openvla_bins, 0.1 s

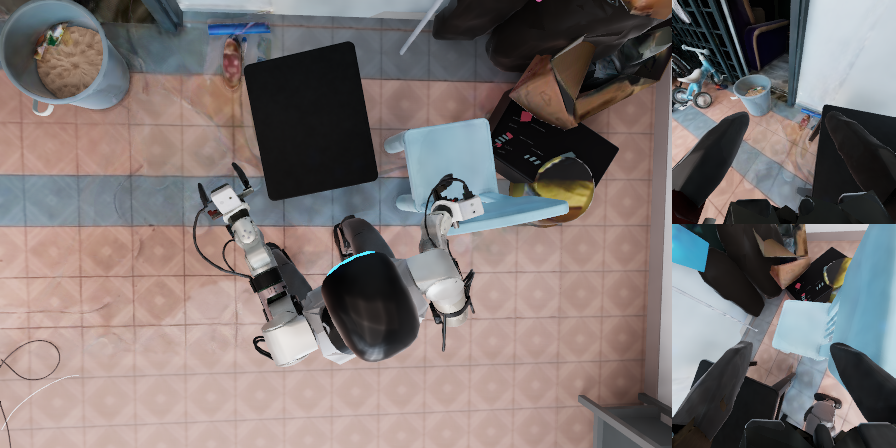R 301 -79 1149, 47 -51 72, 36 86 37, 83. L -274 -104 1059, -49 -82 30, 87 -49 8, 82. Camera 1801, 9 5 -99

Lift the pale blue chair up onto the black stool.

131 141 129 119 123 137 255 128 128 128 128 128 128 253
